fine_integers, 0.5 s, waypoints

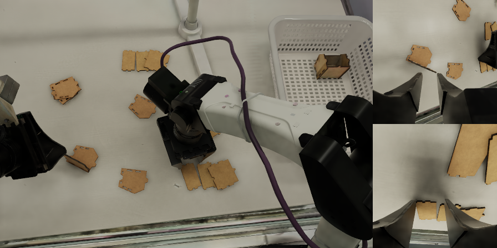R 217 -66 13, 4 2 -100, 31 -95 0, 44. L 205 192 120, 63 -34 -70, 2 -90 44, 22. Camera 21 5 719, 37 -9 -93, -2 -100 9
21654,-6561,1330,-30910,-4963,-622,4366,20501,19180,11978,25492,2312,9000,2152

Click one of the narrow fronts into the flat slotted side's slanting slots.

20119,-6837,634,-31061,-4932,47,3334,20512,19174,11986,25486,2309,9006,2410
